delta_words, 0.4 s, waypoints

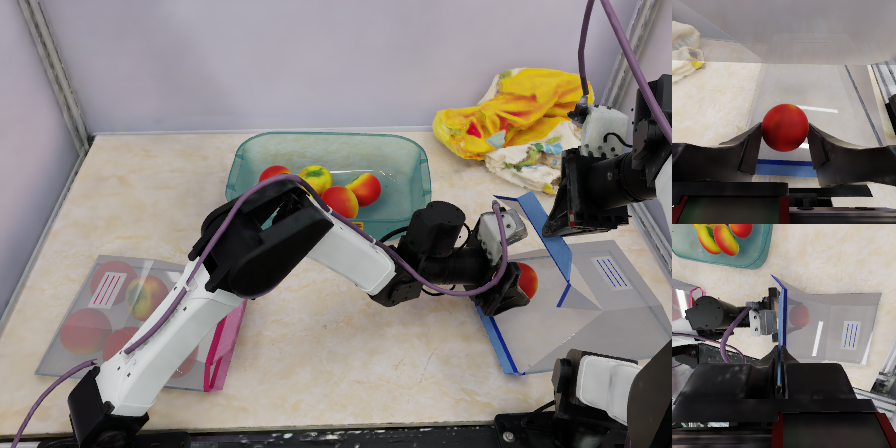R 289 530 546, -33 75 57, 95 27 18, 5. L 284 701 595, 95 23 20, 21 -1 -98, 68. Camera 750, 0 69 72, 100 0 0

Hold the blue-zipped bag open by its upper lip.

R right 5 away 4 tipaway 1 tipright 1 close 5 L up 3 tipaway 0 close 40
